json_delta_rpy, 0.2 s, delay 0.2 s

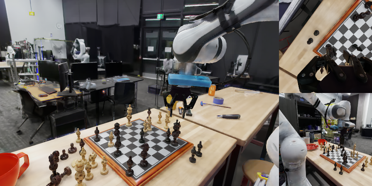R 366 -42 182, 0 3 -100, 76 65 2, 43. Camera 50 477 420, 70 -67 -25, -68 -73 4

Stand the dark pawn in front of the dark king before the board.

{"arm": {"position": {"x": 21.8, "y": -7.3, "z": -7.6}, "rotation": {"roll": 2.1, "pitch": 3.4, "yaw": 9.9}}}
